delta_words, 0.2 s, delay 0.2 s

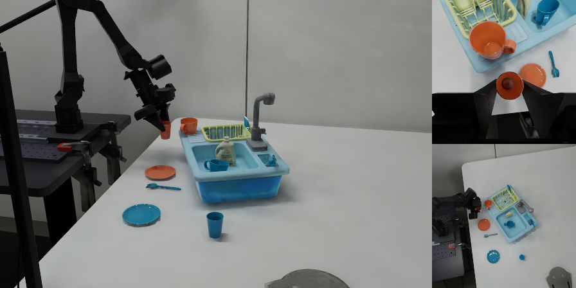R -170 460 1326, 44 89 -14, -30 0 -95, 37. Camera 590, 0 37 93, 100 0 0

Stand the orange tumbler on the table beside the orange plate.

R right 1 down 24 away 1 tipaway 0 close 6
